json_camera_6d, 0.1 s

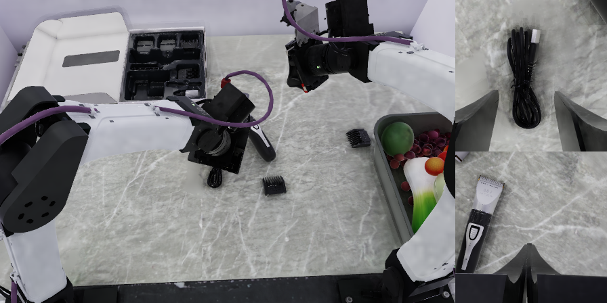R 138 -156 775, -51 -12 85, 74 -57 36, 0. L -20 20 788, 14 7 99, 95 27 -15, 57. Camera 701, 0 -55 -83
{"right": {"position": [0.138, -0.156, 0.775], "rotation": [-0.443, -0.812, -0.380, 0.736, -0.572, 0.364], "gripper": 0.000}, "left": {"position": [-0.020, 0.020, 0.788], "rotation": [0.278, -0.960, 0.034, 0.951, 0.270, -0.151], "gripper": 0.057}}

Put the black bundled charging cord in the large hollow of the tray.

{"right": {"position": [0.137, -0.156, 0.775], "rotation": [-0.445, -0.811, -0.381, 0.735, -0.573, 0.363], "gripper": 0.000}, "left": {"position": [-0.024, 0.029, 0.803], "rotation": [0.258, -0.966, 0.027, 0.956, 0.252, -0.152], "gripper": 0.056}}
